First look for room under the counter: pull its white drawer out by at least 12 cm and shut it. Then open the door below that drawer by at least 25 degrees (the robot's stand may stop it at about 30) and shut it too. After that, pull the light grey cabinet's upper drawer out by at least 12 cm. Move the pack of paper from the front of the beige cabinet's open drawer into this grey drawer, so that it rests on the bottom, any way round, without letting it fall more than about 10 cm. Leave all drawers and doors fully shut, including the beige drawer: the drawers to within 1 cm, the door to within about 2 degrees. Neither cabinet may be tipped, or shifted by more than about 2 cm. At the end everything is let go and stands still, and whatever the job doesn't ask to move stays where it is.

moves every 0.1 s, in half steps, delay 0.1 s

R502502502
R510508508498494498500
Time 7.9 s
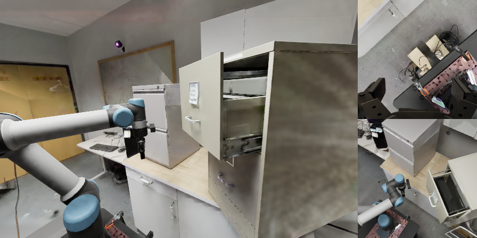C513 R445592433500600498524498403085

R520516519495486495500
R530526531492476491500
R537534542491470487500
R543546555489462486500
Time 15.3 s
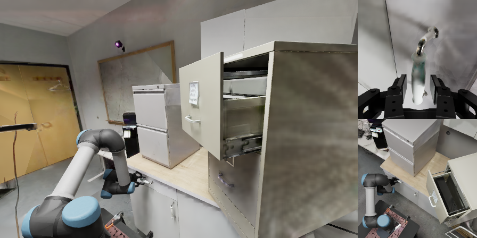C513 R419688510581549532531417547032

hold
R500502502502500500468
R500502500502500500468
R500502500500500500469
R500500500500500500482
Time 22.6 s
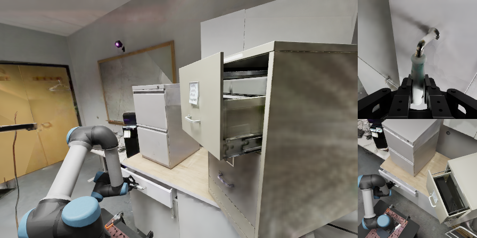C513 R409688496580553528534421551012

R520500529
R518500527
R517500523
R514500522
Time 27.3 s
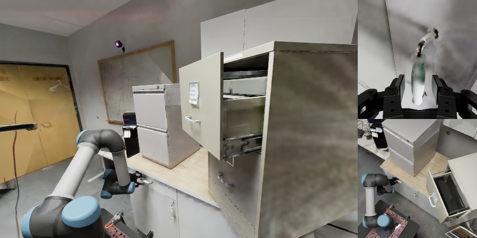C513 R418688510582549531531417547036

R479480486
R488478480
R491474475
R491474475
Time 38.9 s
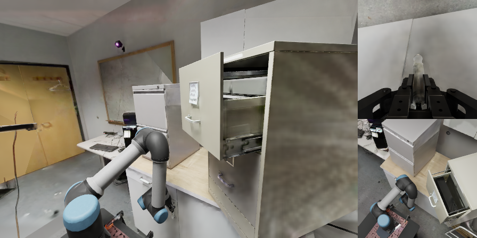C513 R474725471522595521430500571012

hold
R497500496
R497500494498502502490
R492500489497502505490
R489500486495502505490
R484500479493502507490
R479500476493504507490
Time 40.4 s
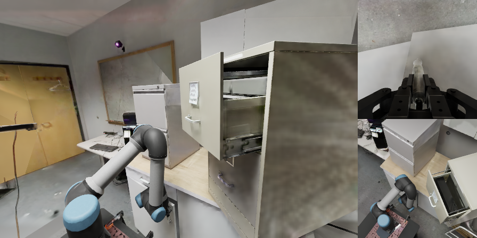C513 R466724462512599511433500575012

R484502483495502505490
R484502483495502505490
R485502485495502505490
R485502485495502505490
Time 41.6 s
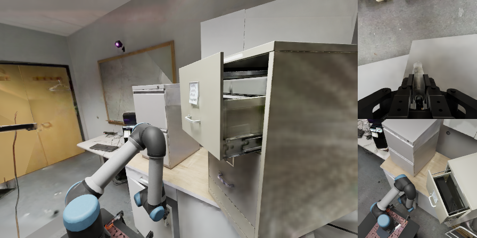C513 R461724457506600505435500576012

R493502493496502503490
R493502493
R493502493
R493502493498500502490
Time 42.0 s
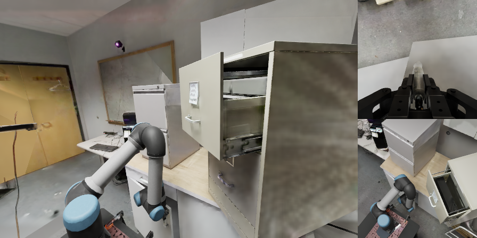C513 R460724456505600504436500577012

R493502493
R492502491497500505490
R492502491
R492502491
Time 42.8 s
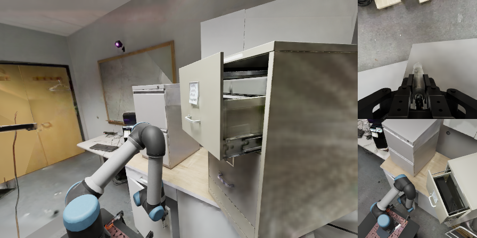C513 R459724455503600503436500577012

hold
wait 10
R498502498498500502522
R498502498498500502522
R498502498498500502522
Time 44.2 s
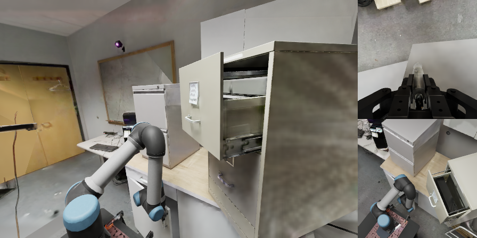C513 R459724455503600503436500577016

R500500498500500500514
hold
hold
hold
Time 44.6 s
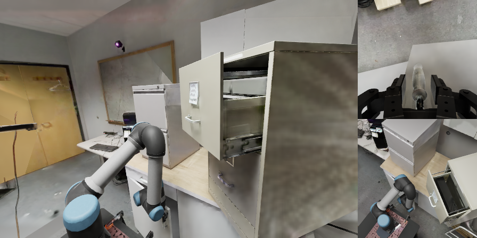C513 R459724455503600502436500577034

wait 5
R500488500
R500476500
R500466502
R500464502
R500464502
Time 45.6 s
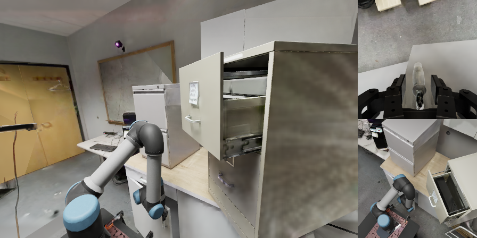C513 R458721454502600502436500577034

R500464500
R500464502
R500468502
R501466504
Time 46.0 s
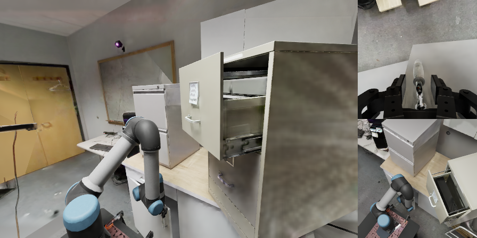C513 R458715454502600502436500577034

R499466504
R499462504
R499474504
R496476509503500495500
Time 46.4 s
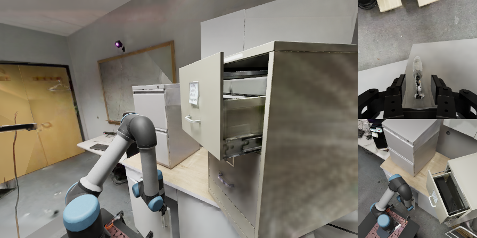C513 R458709455502600502436500577034

R493476516505498495500
R491474518505498493500
R492480524505498495500
R489486527507498493500
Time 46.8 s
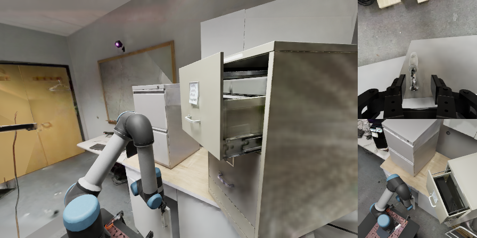C513 R457706457505600504435500576034

R488486531509496492500
R487486529508496490500
R487490529507496493500
R485492529507496493500
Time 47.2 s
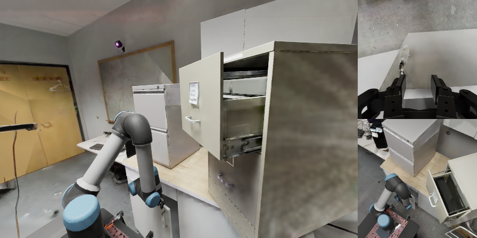C513 R455704462510599509434499575034

R486494531507496493500
R484494532508496490500
R486494531508496490500
R485494529508496490500
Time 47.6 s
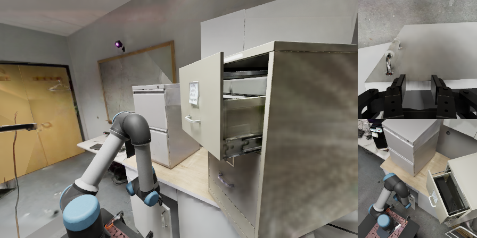C513 R453702468514598514432499573034

R485494529507496493500
R487494525507498493500
R487496527507498493500
R489496529507498493500
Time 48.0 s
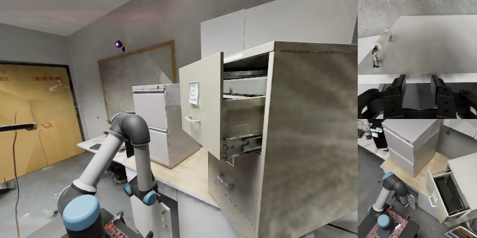C513 R451701472519596519430499572034

R488496531507496493500
R488494531506496491500
R486496531508496490500
R490496524507498493500
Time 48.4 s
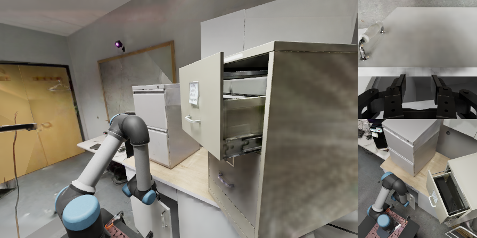C513 R449700478523594523429500570034

R496502523505498495500
R502508522
R507516525
R512520520
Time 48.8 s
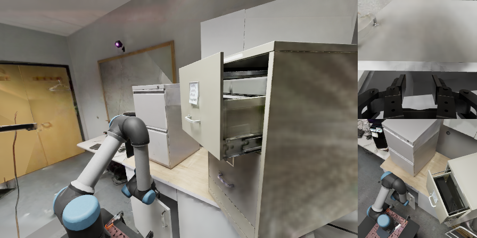C513 R448701482525593526428500569034

R516524519
R513520516502500498500
R508520511
R503520504
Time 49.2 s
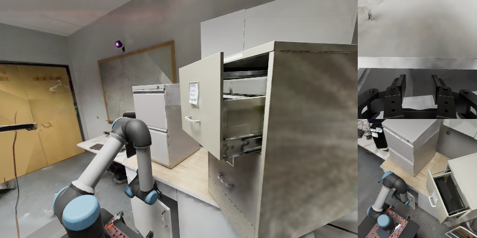C513 R450705485526593527428500569034

R498518498
R495512495
R492506491
R490504490498500500500
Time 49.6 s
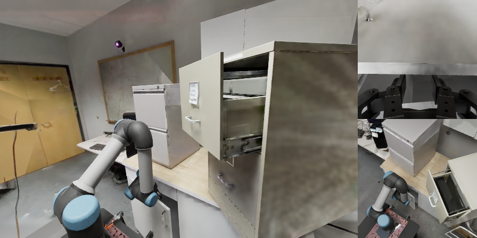C513 R450707485526593527428500569034

R489502488498502502500
R488500488496504503500
R484500483496506503500
R480498480494508503500
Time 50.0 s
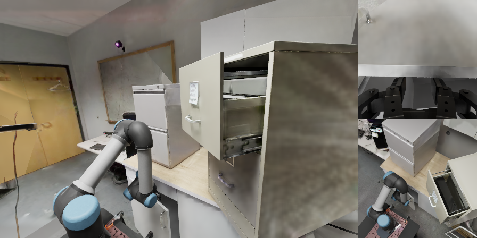C513 R448708483525593526429500570034

R477498476495508505500
R475496476495508505500
R475498476495508505500
R478498480497508505500
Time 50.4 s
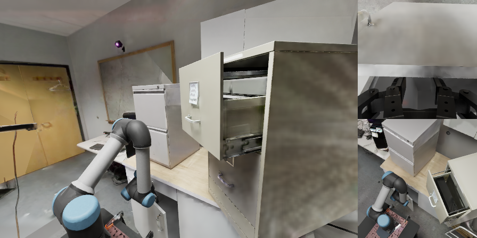C513 R444708479523595521433500574034

R478498480497508505500
R478496480497508505500
R473496479495508505500
R473496479495508505500
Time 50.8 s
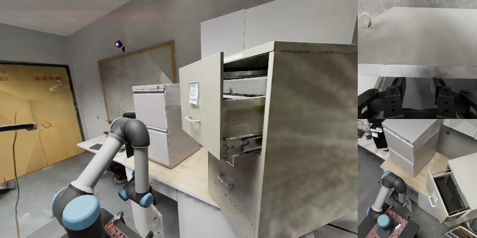C513 R440709475521596518436500577034

R473498479495508505500
R478498480497508505500
R478498482497508505500
R476496480497508505500
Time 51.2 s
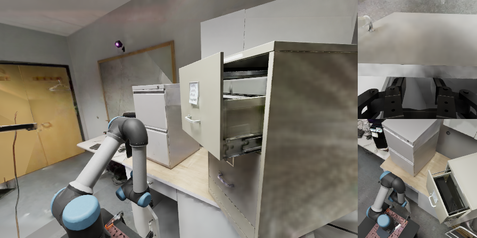C513 R436709471519597514440500580034

R472496481497508505500
R472496481499508504500
R474498483498508502500
R477498484498508502500
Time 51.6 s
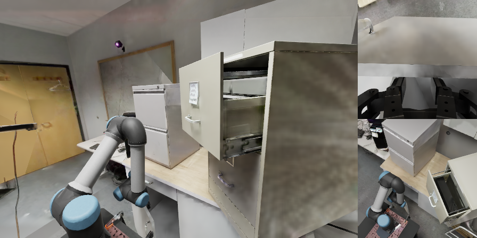C513 R431709467516598511444500583034

R484498489
R486496491498504502500
R484496491498504502500
R482496491498504502500
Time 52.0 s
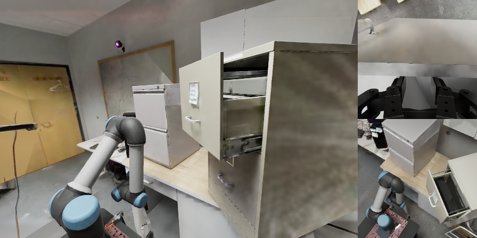C513 R428709465515598509447500585034

R482498491498504502500
R484498493
R486498492498504502500
R489496494
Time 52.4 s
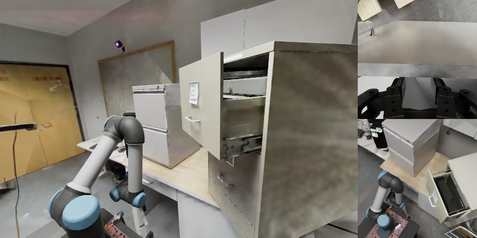C513 R426709463514599508449500586034

R489496494500504502500
R489498496
R489498496500504502500
R491498496
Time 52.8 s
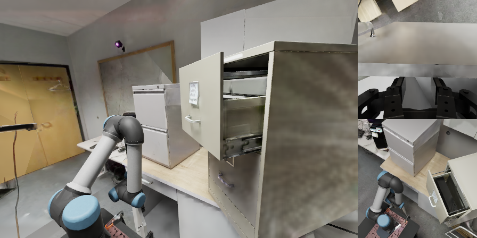C513 R424709462513599507451500587034

R491498496
R493498497500500502500
R493498497
R493498497498502502500
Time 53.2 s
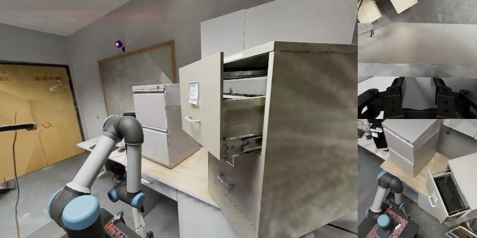C513 R423709461512599507452500588034

R493498497
R493498497
R496498499
R496498499
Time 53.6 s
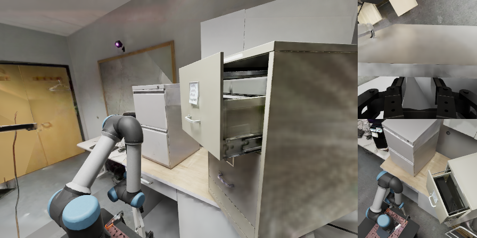C513 R422709461511599506453500588034

R495498497500502500500
R493498497
R493498497
R494498499500502500500
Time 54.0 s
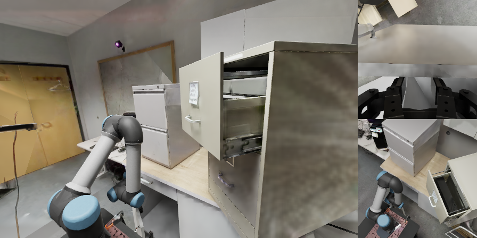C513 R421709460511599506454500589034

R495498497
R496498499
hold
hold
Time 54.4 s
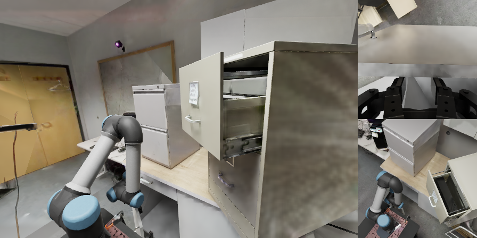C513 R420709460511599505455500589034

hold
hold
R500486500500500500540
R500476500500500500540
R500468500500500500540
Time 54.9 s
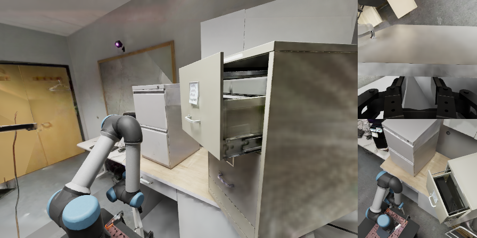C513 R420707460511599505454500589045

R496474499500500500539
R489478498500500500528
R478488494500500500517
R472494491500500500506
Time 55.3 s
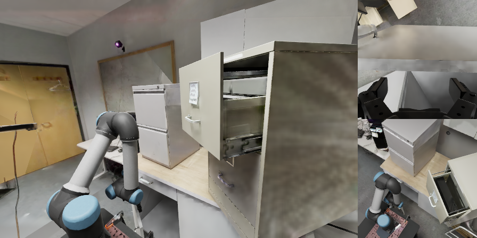C513 R419703460511599506454500589085

R467498490
R467502490
R467504490
R469508490
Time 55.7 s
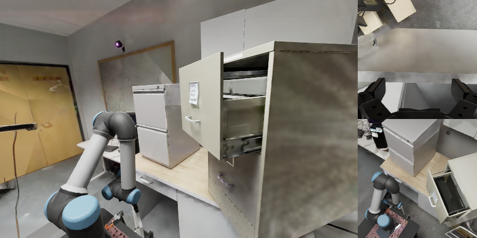C513 R414703458511599506454500589085

R469508490
R476506490
R482512491
R486520492
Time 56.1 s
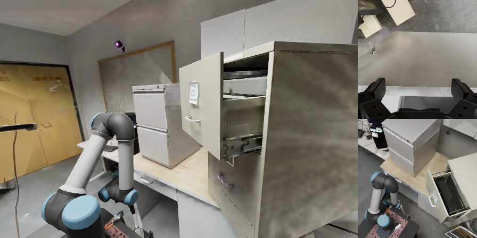C513 R409704457511599506454500589085

R491530496
R496534499
R502532500
R504524501
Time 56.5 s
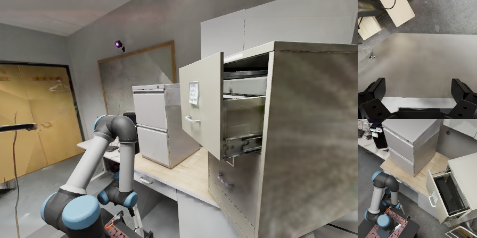C513 R407708456511599506454500589085

R507516503
R509508504
R511504504
R511502506
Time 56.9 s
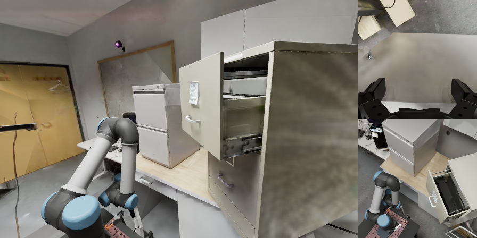C513 R408711457511599506454500589085

R511502506
R514502508500498500500
R515500505502496498500
R521500512502494498500
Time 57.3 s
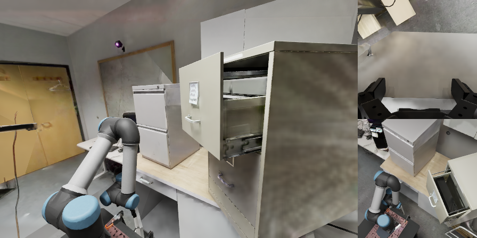C513 R411711458511599506453500589085

R525500515503492495500
R532502516501492496500
R532502516503492495500
R532502516503492495500
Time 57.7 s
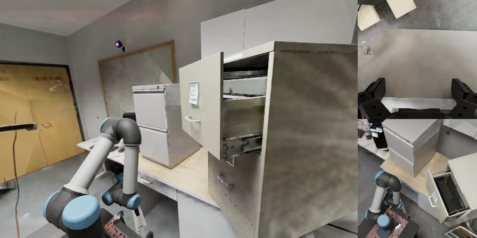C513 R415711460513599508450500586085

R532502516503492495500
R527502513501492496500
R527502515502492498500
R528504517502492498500
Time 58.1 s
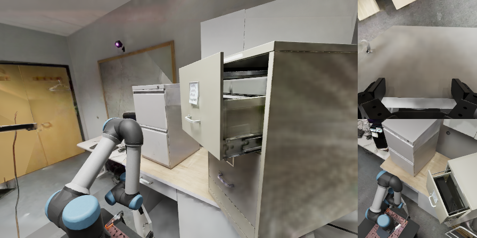C513 R420711463516598510445500584085

R532504518503492495500
R530504519503492495500
R530502517503492495500
R530502519503492495500
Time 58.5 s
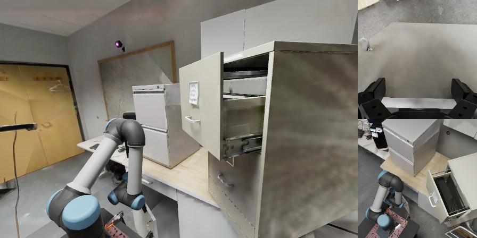C513 R425711466517598513441500581085

R525502515503492495500
R526504517503492495500
R526504517504492497500
R529504521503492495500
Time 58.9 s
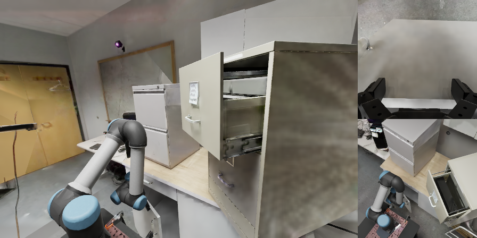C513 R430711469520597516437500577085

R527502521505492495500
R527502523505492495500
R527504521505492495500
R524504520504492497500
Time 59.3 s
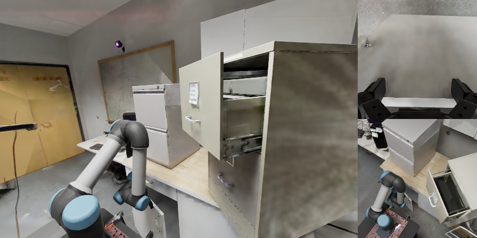C513 R434711473522596519433500574085

R524504518503492495500
R524502520505492495500
R525504524505492495500
R525504524505492495500
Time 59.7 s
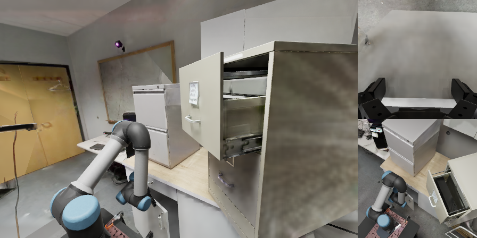C513 R438711476523594523430500571085

R527504523505492495500
R527502521505492495500
R522502520506492497500
R521504522506492497500
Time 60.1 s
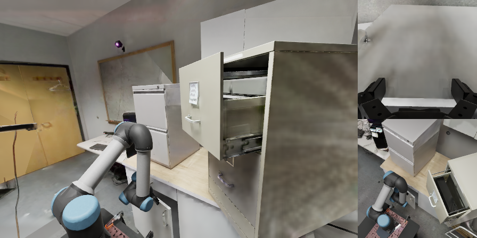C513 R443711481525593527426500567085

R521504522505492495500
R523504526505492495500
R523504526507492495500
R523504526507492495500
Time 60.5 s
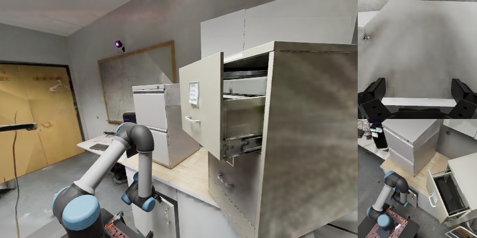C513 R446711485526591532423500564085

R523504524507490495500
R521504522506492497500
R518504519506494497500
R513504516504496497500
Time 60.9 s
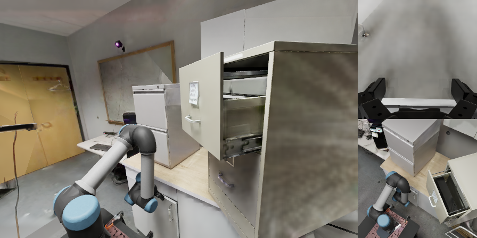C513 R450712489527589537420500559085

R511502512504496497500
R511504512504496499500
R508504509
R507504507500498500500
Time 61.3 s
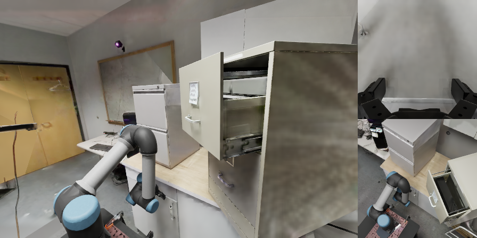C513 R452712492528587540418500558085

R502502502
hold
R495494493
R491486485
